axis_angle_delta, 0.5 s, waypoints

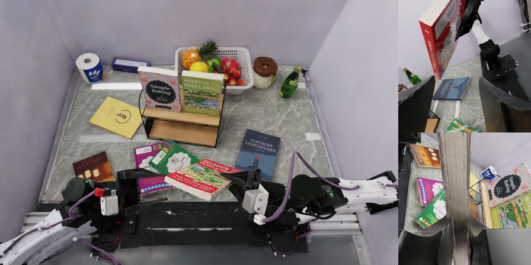R 51 -80 322, 23 97 -5, 71 -13 69, 15. L 37 91 301, -7 -95 29, -88 -7 -46, 61. Camera -185 2 969, 51 -2 -86, -1 -100 2

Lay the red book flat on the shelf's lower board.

right position: -4.7 1.7 1.6; rotation: 0.35 0.18 0.92 15.0; gripper: 0.0
left position: -2.3 -0.1 1.4; rotation: 0.05 -0.99 -0.16 10.9; gripper: 6.1
